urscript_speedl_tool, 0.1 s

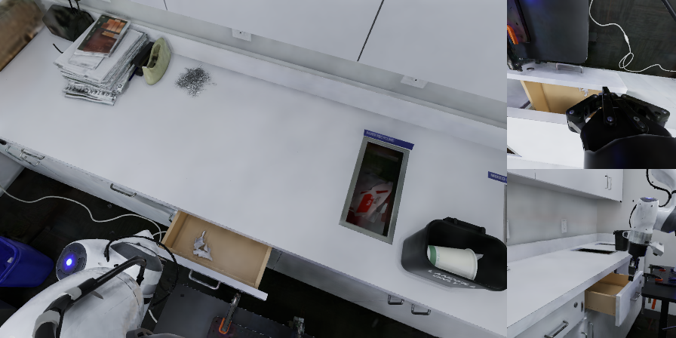R -290 860 118, 12 98 13, -96 8 27, 0. Camera 867, 0 90 43, 100 1 0

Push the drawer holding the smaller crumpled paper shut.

speedl(in_tool([0.070, 0.065, 0.070, 0.15, -0.17, 0.21]), a=5)
rq_move(255)
